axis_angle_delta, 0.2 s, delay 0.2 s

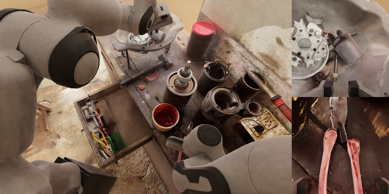R 348 -107 29, 0 -1 -100, 17 -99 1, 78. L 783 289 209, 37 -3 -93, 60 -75 26, 19. Camera 149 3 770, 43 22 -88, 47 -88 1

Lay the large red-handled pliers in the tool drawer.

right position: 0.8 0.2 -1.5; rotation: -0.10 0.48 0.87 0.4; gripper: 5.1
left rotation: 0.15 -0.02 -0.99 0.1; gripper: 1.9
